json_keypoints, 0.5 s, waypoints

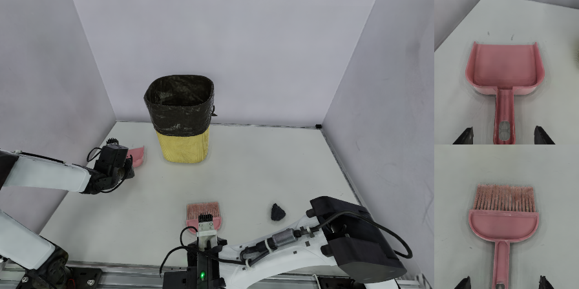R 98 14 74, 78 10 -61, 14 -99 2, 55. L 364 356 89, 78 26 -57, 31 -95 -1, 56. Camera -161 -12 682, 75 1 -66, 3 -100 2
{"right": {"points": [4.4, 1.5, 148.0, 92.9, 50.8, 73.4, 103.8, -23.6, 75.1]}, "left": {"points": [270.3, 324.7, 157.5, 375.4, 320.0, 88.5, 351.7, 391.7, 88.9]}}

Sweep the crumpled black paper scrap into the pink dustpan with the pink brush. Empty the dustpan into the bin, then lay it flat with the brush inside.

{"right": {"points": [8.8, 4.2, 134.5, 97.0, 53.2, 59.3, 107.6, -21.8, 60.9]}, "left": {"points": [279.5, 327.7, 140.4, 384.1, 321.6, 70.8, 360.9, 393.8, 70.8]}}
